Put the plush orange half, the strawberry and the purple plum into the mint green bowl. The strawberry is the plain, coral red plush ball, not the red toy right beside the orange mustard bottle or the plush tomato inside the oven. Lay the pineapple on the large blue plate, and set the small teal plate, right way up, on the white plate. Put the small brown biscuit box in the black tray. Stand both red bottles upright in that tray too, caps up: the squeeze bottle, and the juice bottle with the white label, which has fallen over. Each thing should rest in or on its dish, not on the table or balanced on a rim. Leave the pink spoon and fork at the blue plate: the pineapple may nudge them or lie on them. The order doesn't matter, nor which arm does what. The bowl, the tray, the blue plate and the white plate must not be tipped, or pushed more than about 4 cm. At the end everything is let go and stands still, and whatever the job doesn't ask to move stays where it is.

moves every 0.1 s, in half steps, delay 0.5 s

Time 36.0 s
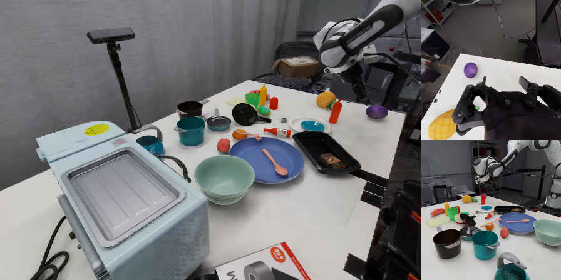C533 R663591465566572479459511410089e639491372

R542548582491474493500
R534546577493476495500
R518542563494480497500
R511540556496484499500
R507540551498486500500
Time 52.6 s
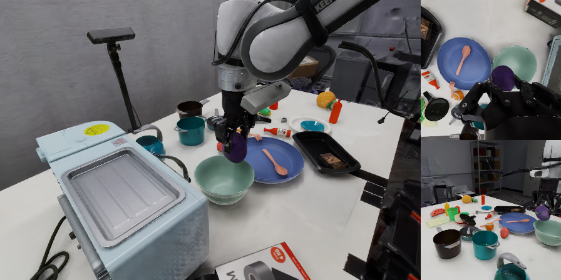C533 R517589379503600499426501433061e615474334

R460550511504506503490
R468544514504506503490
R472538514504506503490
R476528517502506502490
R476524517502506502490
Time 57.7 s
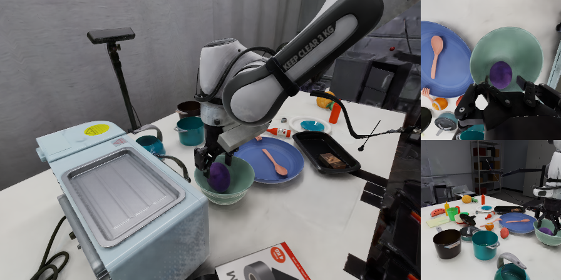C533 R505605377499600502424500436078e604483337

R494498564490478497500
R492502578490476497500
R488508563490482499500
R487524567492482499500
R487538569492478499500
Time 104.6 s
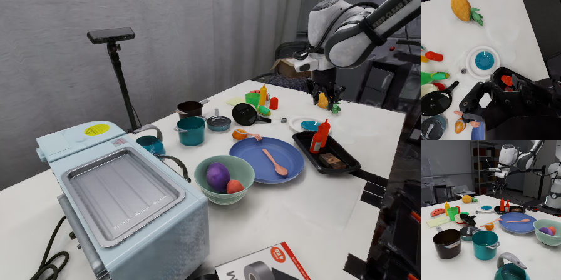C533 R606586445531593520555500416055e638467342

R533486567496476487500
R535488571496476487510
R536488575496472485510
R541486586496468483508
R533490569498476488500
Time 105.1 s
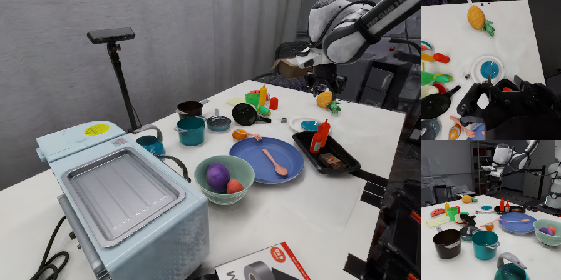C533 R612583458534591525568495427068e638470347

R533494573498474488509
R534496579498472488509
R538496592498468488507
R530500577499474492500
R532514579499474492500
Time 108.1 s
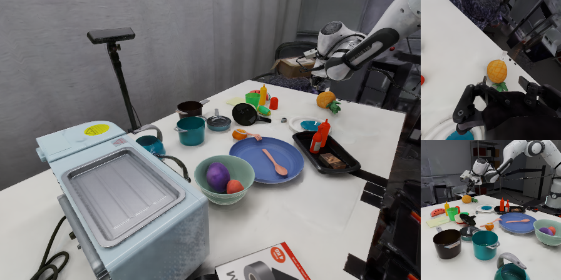C533 R644593519537579549592463489087e643501380

R499508506499498506500
R499508506499498506500
R499506504
R499502504
R498500502
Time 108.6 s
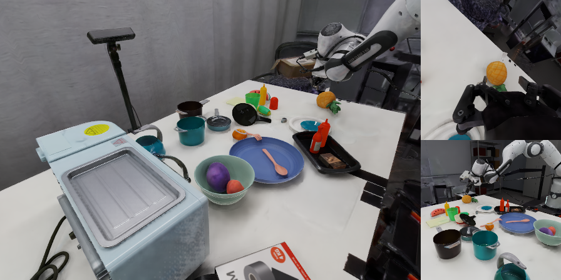C533 R644594521538578549592462490087e643503381

hold
R496500497
hold
hold
hold
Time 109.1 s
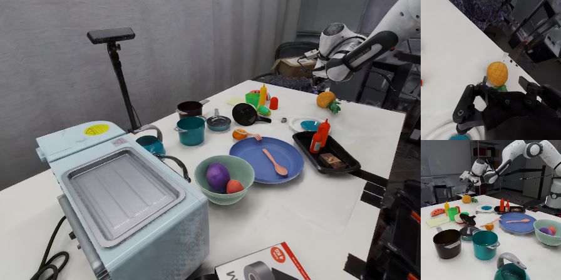C533 R645595522535580549593465491087e644504381

R506520501500498500500
R514540504500496500500
R520558501500494500500
R526570499500492498500
R529566506500492498500
R528558514501494496500
R525544522503496496500
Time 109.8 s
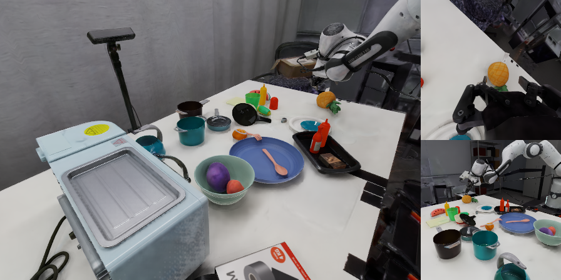C533 R644596522534580550593465491087e645505382

R522534529503498494500
R520528533503498494500
R518528535503498494500
R518526531
R516524528
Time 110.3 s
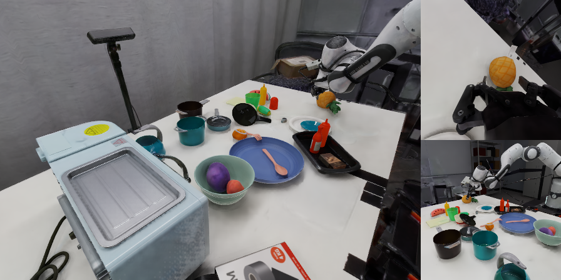C533 R648609522531581550594467495087e646511384

R513516522
R510508515
R505500509
R501492504
R502492502500502498460
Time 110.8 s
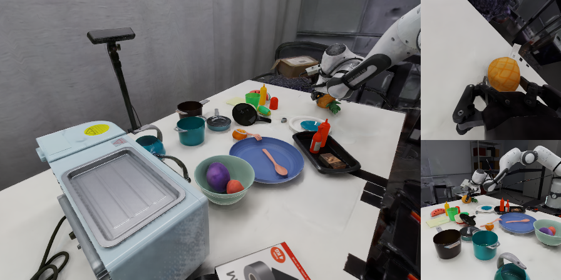C533 R650615526532580550594466496087e648518387

R502494502500502498460
R502496500500502498460
R503498496498502498460
R503484496498502498460
R503468496498502498460
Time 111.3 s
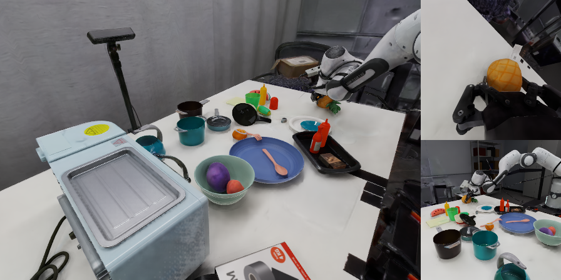C533 R651616528532580551594465496086e648521388

R503444496
R503422494
R503432490
R504452484
R505476478494502499490
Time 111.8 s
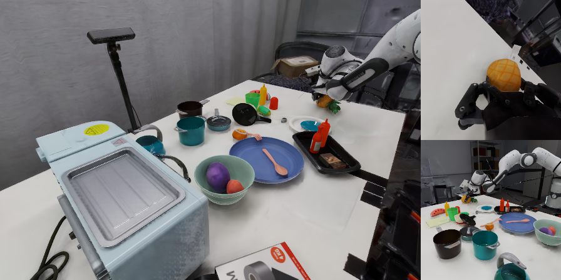C533 R651615529532579552594466495076e648521388

R505494476492502499490
R505500474492502499490
R505496476494502499490
R505492480
R504490484
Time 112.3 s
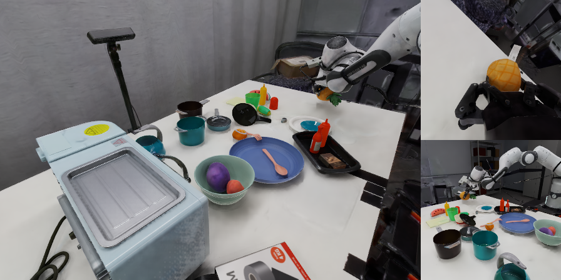C533 R651606531532578554594465495076e648518387

R503492490
R501496494
hold
hold
R501504504
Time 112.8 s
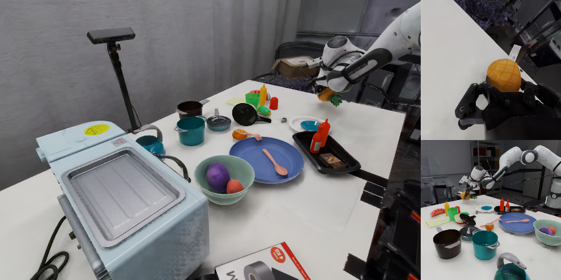C533 R651606529532579552594465495076e648516387

R501502504
R501500506
R501500506
R501500506
R499500506
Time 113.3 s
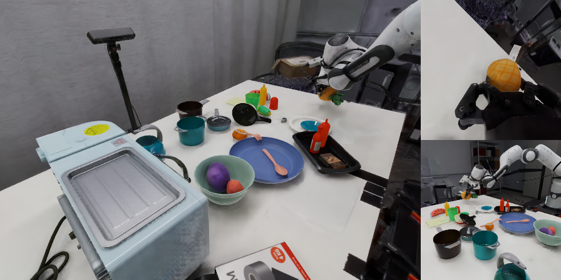C533 R651605527532580551594465495076e648514386

R499500506
R499500506
R499500506
R499500506
R499500506
R499500506
R499502506
R499502504
R499504504
R499504504
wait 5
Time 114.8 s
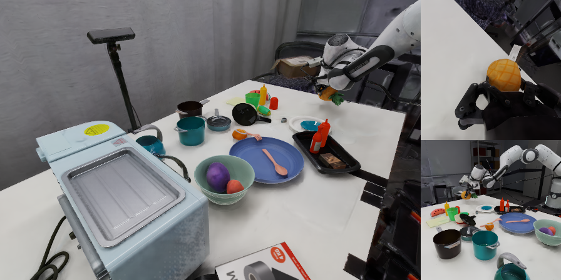C533 R651605528533580551593465495076e648514386

hold
R483488478500502500490
R466478455500504500490
R462478449
R455472427498510500490
R453466411496516499490
R453464397496520499490
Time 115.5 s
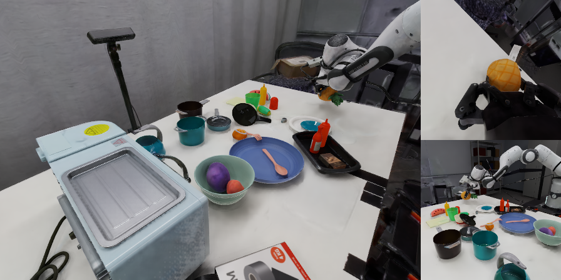C533 R651605528533579551593465495076e648514386

R470468407494518497490
R473470400493524495490
R476470396493530495490
R468470389495536495490
R478472406495528495490
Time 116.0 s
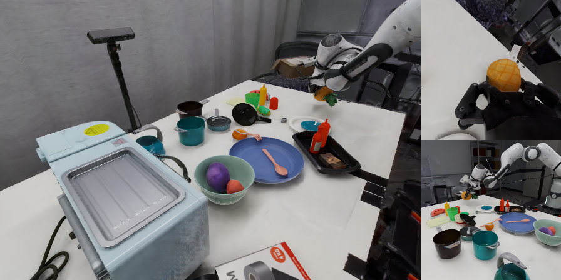C533 R642603523533579552594467491076e644509384

R476470404495530495490
R477470400494532497490
R470470393494538497490
R480474411494528497490
R474474408494530499490
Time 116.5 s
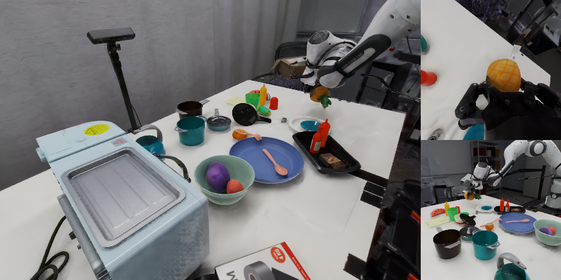C533 R632600511540579546592467478076e636501378

R473474402494534499490
R466472393494538499490
R476476410494528499490
R472474407494528499490
R473474402494532501490
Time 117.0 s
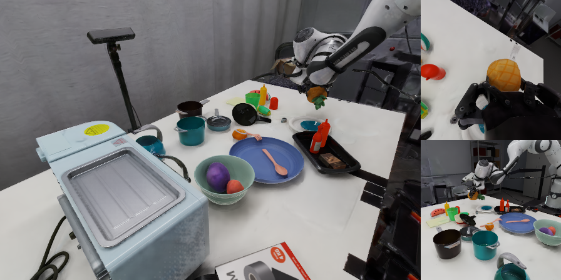C533 R624597500548579539586466462076e630496373

R466472393492538501490
R476474410492530501490
R469472411494530499490
R466470409494532499490
R457468401494536501490
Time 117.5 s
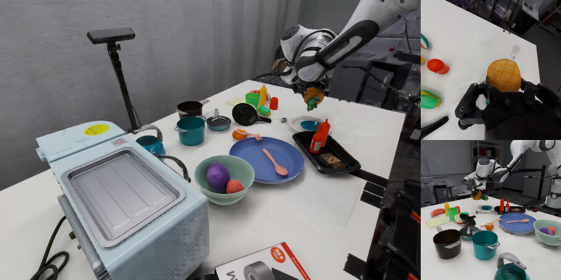C533 R616594489554579530578466448076e625494369

R466472419494528501490
R462470418494528501490
R461470412494532501490
R455468401494538501490
R464472421494528501490
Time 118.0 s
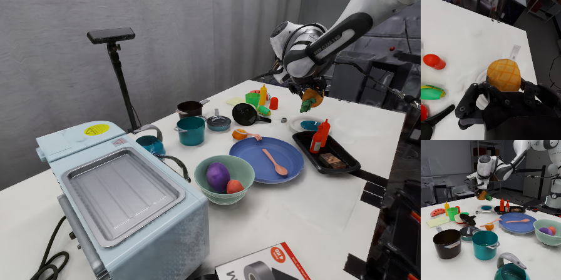C533 R609591477559579519567466434076e621492366

R458474418494528501490
R457476412492532501490
R451476401492536501490
R462478422492528501490
R456488422494528501490
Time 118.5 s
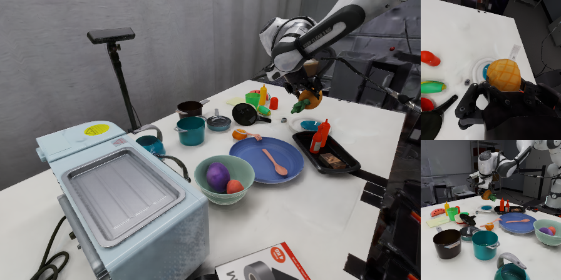C533 R601588465561579509554467423076e618492363

R453500417494532501490
R446506408492536501490
R440514405492538499490
R436520407492538499490
R435524409494538499490
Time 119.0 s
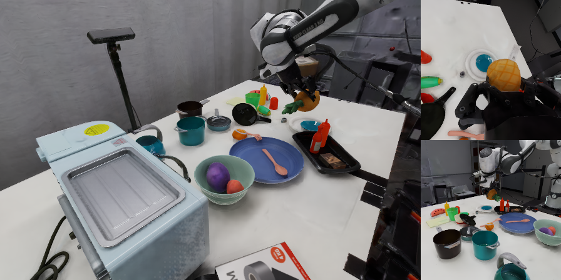C533 R593585453561579498540467415076e615492361

R455516431494528499490
R456516434494528499490
R453516427492532499490
R445520416492536501490
R456512434492526499490
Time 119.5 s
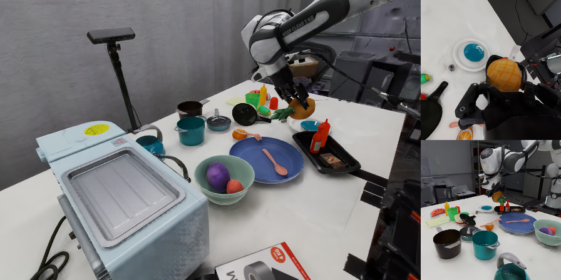C533 R583588440558580485522467408076e611494360

R455516431492526499490
R449518427492528499490
R443522416492534499490
R455514431492526499490
R455516429492520499490
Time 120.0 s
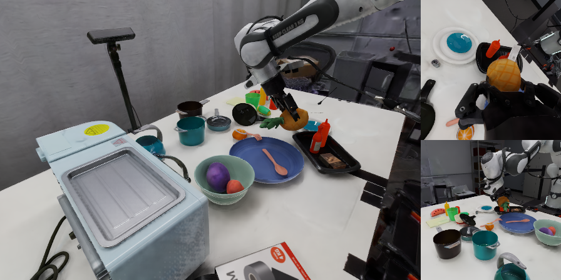C533 R574594429554580475504468405076e608497360

R451518427492518499490
R448522422494518499490
R455518431494516499490
R462522440494510499490
R468524451494508501490
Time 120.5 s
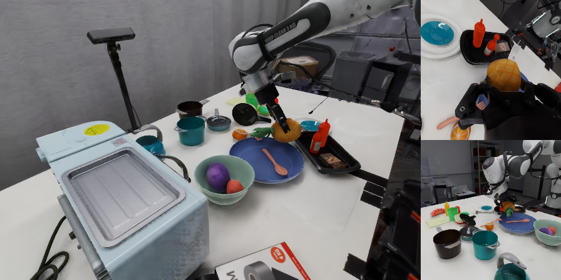C533 R566599420549581466489467406076e606500360

R473524458496506501490
R477522463496506501490
R480516467
R486514472
R489512476
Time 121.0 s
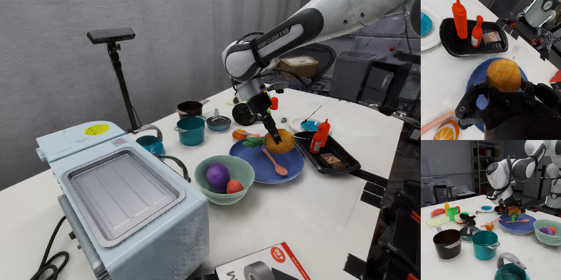C533 R558604410547579461481466408075e603502359

R490514481
R490514481
R490512481
R490508481
R490504481
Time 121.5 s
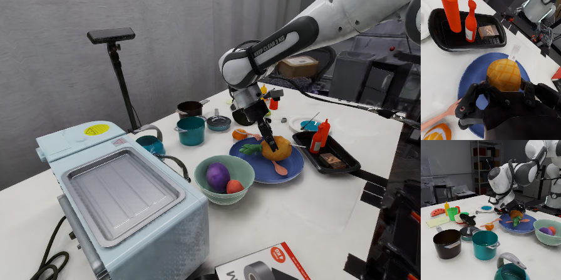C533 R556609407547579460479466408075e601505359

R490502481
R490500481
R490500481496502503514
R490500481496502503514
R494500483498500502514
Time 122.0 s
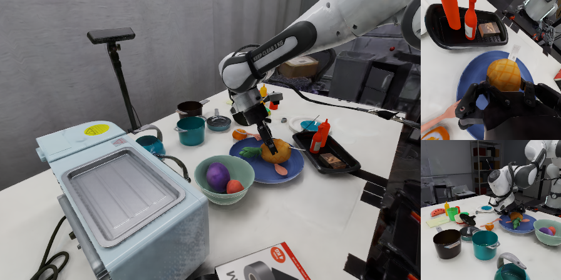C533 R556612407547579460479466408075e601506359

R498500488498500502508
R501500492
R504498497
R506496499
R506496501
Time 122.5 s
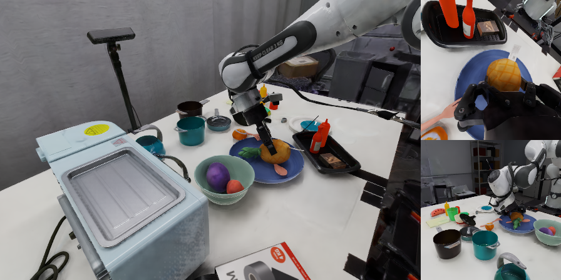C533 R555612406545579459479465409085e601506359

R504494501
R504494501
R504494501
R504494501
R504494501
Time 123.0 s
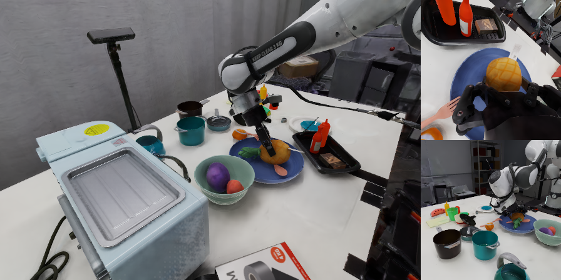C533 R554612404545579459479465409089e601506359

R502496500
hold
hold
hold
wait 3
R491478509
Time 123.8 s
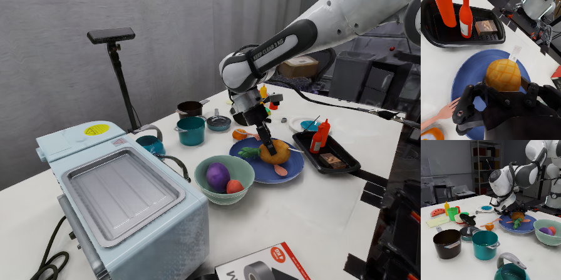C533 R555612404545579459478465409089e601505359

R482454516
R469424532
R462400543500498500500
R457410563505490509500
R455432577510484517500
R466462570510484517500
R472480577513480520500
R468488587517476524500
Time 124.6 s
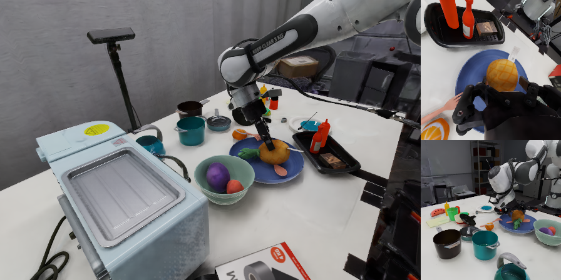C533 R552606407544580460479465409089e601505359

R474492571515480520500
R472496573517478522495
R467500580519476525495
R475504563515480520500
R475516563515478520500
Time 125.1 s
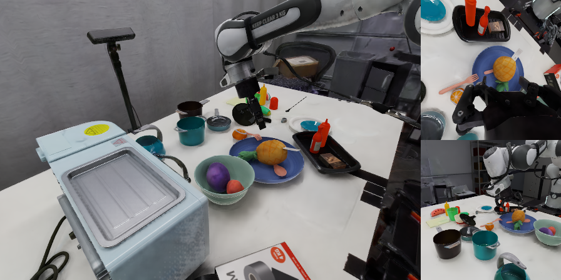C533 R544594418535588468492469405089e602505359

R473528565517476524500
R479528552513480520500
R484534546513480520500
R485536540513480520500
R485536536513480520500
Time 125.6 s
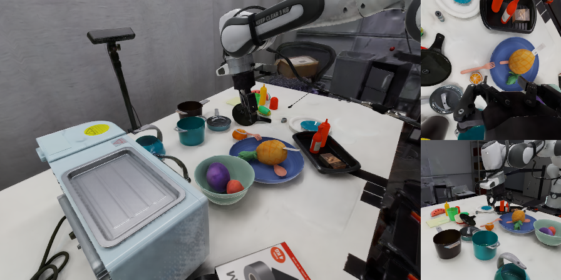C533 R537594432523596482509479403084e603504360

R491528523508484513500
R494524515505488509500
R492522511503490506500
R493522509503492504500
R493522509503494504500
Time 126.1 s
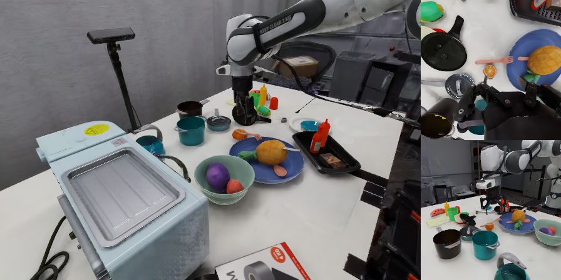C533 R532600443508599494523492403084e605503362

R493524509501494504500
R493524509501496504500
R490526511
R490528511502496502500
R489524509
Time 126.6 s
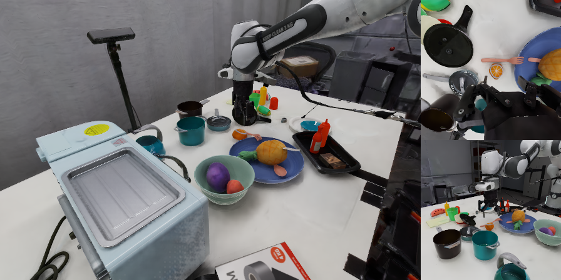C533 R531604447502600498529497404084e607503363

R491522507
R491518505
R491514505
R493514505
R493514505
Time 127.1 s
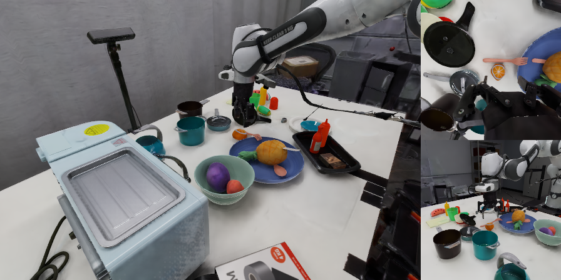C533 R530606448501600500530499405084e607504364

R495512507
R495510507
R495504507
R495500507
R496498503
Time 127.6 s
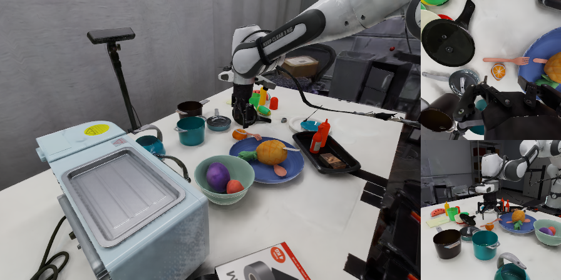C533 R530607448500600499531499405084e607504364

hold
hold
hold
R503500496
R503500496
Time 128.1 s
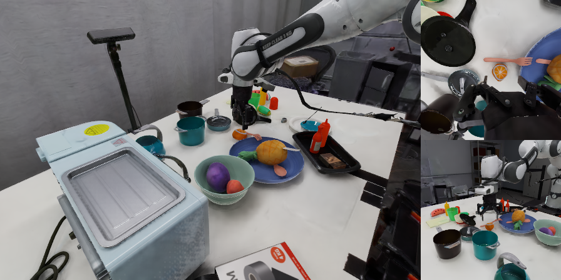C533 R529609449500600500532500405084e607506365

R504500497
R503500496
R503500496
R503498496
R503498496
R502498498
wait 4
R500518500
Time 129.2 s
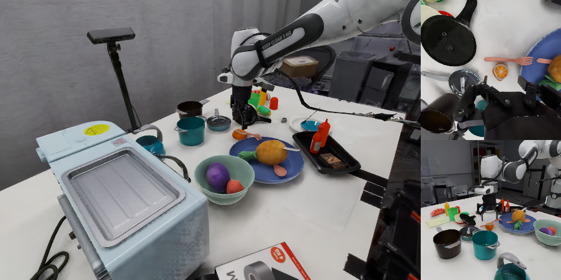C533 R529609449500600500532500405084e607506365

R500540502
R500556502
R499564504
R495560507
R492552513503500504500
R490534515505500505492
R490518515505500505492
R490508515505500505488
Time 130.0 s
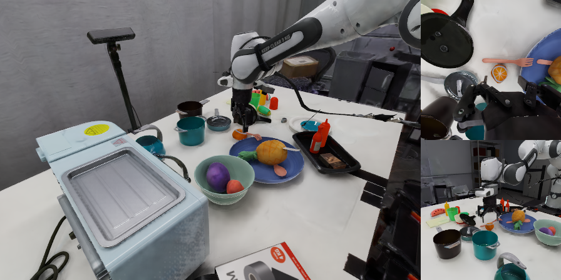C533 R530613448501600498532498405084e606508366

R490500515505500505494
R490500513505500505488
R492500513505500505493
R492502511503500504460
R492502511503500504460
